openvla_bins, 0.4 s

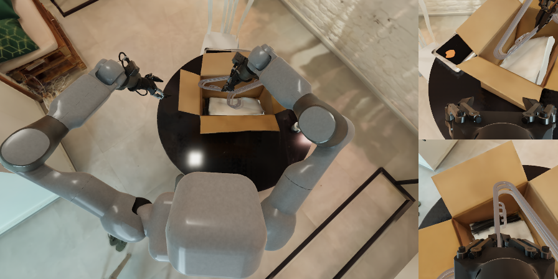R 67 -246 1009, -41 16 90, 41 -85 34, 9. L -203 -243 965, 54 -7 84, 51 82 -26, 89. Camera 1251, 0 -30 -95

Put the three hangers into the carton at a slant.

131 113 139 124 141 127 0 128 128 128 128 128 128 255
